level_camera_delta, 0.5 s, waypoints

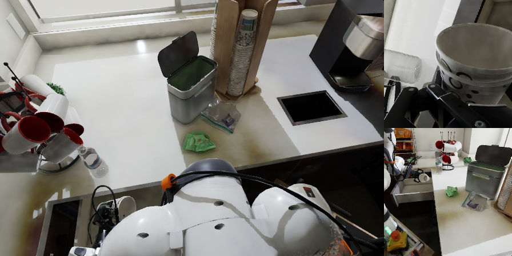R -288 802 213, -6 42 91, 40 84 -36, 77. Camera 789, -1 81 59, 100 1 0

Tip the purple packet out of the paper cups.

R507467501501491474499
